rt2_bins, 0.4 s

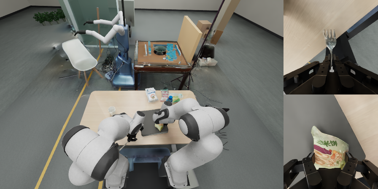R 350 -158 58, -11 6 -99, -43 -90 0, 65. L 184 150 102, -31 31 -90, -71 -71 0, 4. Camera -108 70 1106, 63 -3 -78, -2 -100 3

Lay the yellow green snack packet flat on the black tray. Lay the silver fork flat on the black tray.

0 128 128 127 128 128 128 59 128 128 128 128 128 128 255
